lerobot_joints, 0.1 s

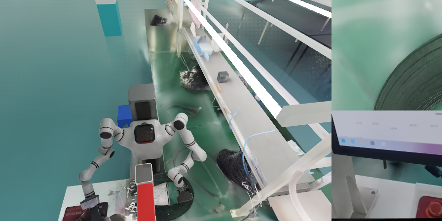R joints 1 123 -56 -95 -128 -66 126, 425 -323 136, 77 22 -60, 27 -96 -1, 66. L joints -33 -106 120 91 151 105 -231, 271 241 43, 1 25 -97, -4 -97 -25, 0. Camera 644 50 1341, -68 9 -72, 13 99 0
{"right_j1.pos": 0.6, "right_j2.pos": 122.7, "right_j3.pos": -55.6, "right_j4.pos": -94.7, "right_j5.pos": -128.5, "right_j6.pos": -66.3, "right_j7.pos": 125.8, "right_grip.pos": 100, "left_j1.pos": -32.9, "left_j2.pos": -106.4, "left_j3.pos": 120.4, "left_j4.pos": 91.4, "left_j5.pos": 150.6, "left_j6.pos": 104.8, "left_j7.pos": -230.9, "left_grip.pos": 0}

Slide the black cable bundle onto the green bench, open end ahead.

{"right_j1.pos": 0.6, "right_j2.pos": 122.7, "right_j3.pos": -55.6, "right_j4.pos": -94.7, "right_j5.pos": -128.5, "right_j6.pos": -66.3, "right_j7.pos": 125.8, "right_grip.pos": 100, "left_j1.pos": -31.2, "left_j2.pos": -102.8, "left_j3.pos": 120.1, "left_j4.pos": 90.9, "left_j5.pos": 150.3, "left_j6.pos": 103.3, "left_j7.pos": -228.5, "left_grip.pos": 0}
